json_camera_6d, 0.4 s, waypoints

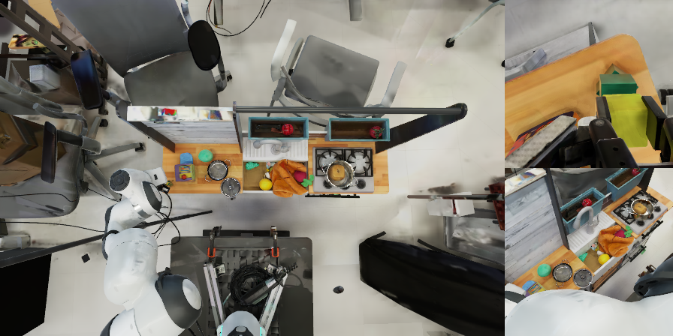R -408 80 1097, 2 12 99, -92 -39 7, 29. Camera 1308, 0 -10 -99
{"arm": {"position": [-0.408, 0.080, 1.097], "rotation": [-0.394, 0.913, -0.104, -0.919, -0.389, 0.066], "gripper": 0.029}}

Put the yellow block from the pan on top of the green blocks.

{"arm": {"position": [-0.409, 0.081, 1.110], "rotation": [-0.404, 0.910, -0.093, -0.915, -0.402, 0.045], "gripper": 0.000}}
